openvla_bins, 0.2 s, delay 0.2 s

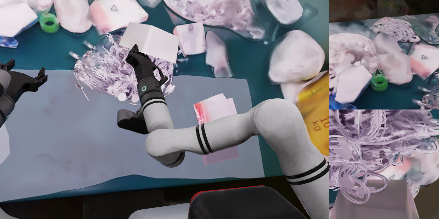R -74 -163 704, -25 -77 59, -72 -27 -64, 12. L -331 -96 609, -4 -60 80, 94 25 23, 64. Camera 858, 29 -25 -92

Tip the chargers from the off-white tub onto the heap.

133 142 127 149 133 109 0 128 128 128 128 128 128 255
